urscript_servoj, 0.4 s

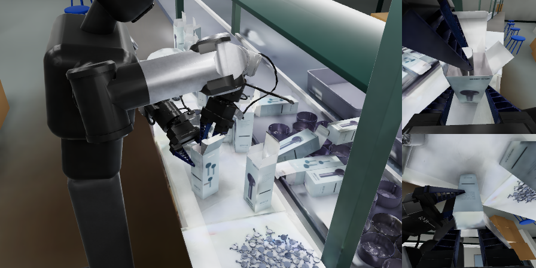R joints -108 -18 96 -61 -125 92 -54, 283 -11 185, -38 -17 -91, 43 -90 -1, 36. L joints -23 63 -66 -123 -27 7 25, 273 4 122, 39 -84 -37, -91 -42 0, 69. Camera 28 -898 832, 22 81 -55, 96 -26 0
servoj([-1.8784, -0.3105, 1.6797, -1.0697, -2.1858, 1.6088, -0.9372]) # right
rq_move(167) # right
servoj([-0.3932, 1.1010, -1.1448, -2.1492, -0.4764, 0.1162, 0.4397]) # left
rq_move(84) # left

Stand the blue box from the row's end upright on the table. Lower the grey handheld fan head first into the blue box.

servoj([-1.8738, -0.3095, 1.6796, -1.0687, -2.1826, 1.6063, -0.9376]) # right
rq_move(129) # right
servoj([-0.3942, 1.1010, -1.1446, -2.1492, -0.4765, 0.1159, 0.4398]) # left
rq_move(95) # left
